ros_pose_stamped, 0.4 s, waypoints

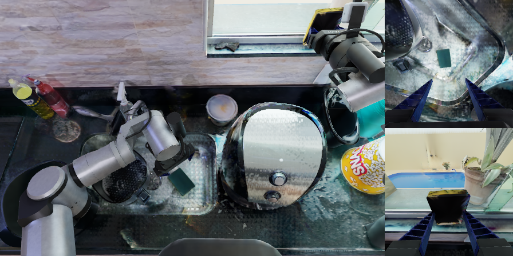R 707 -363 529, 97 1 -25, 2 -100 1, 66. L 406 68 196, 5 -9 -99, 57 -82 10, 85. Camera 139 -2 1027, 45 2 -89, 0 -100 -3
right_pose: {position: {x: 0.7074, y: -0.3634, z: 0.5294}, orientation: {x: -0.792, y: -0.010, z: -0.611, w: 0.002}}
right_gripper: {position: 0.0657}
left_pose: {position: {x: 0.4057, y: 0.0681, z: 0.1961}, orientation: {x: 0.953, y: 0.298, z: 0.013, w: 0.050}}
left_gripper: {position: 0.0850}

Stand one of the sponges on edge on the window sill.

right_pose: {position: {x: 0.7112, y: -0.3695, z: 0.5044}, orientation: {x: -0.794, y: 0.001, z: -0.608, w: -0.003}}
right_gripper: {position: 0.0252}
left_pose: {position: {x: 0.4051, y: 0.0774, z: 0.1104}, orientation: {x: 0.942, y: 0.332, z: 0.039, w: -0.008}}
left_gripper: {position: 0.0832}
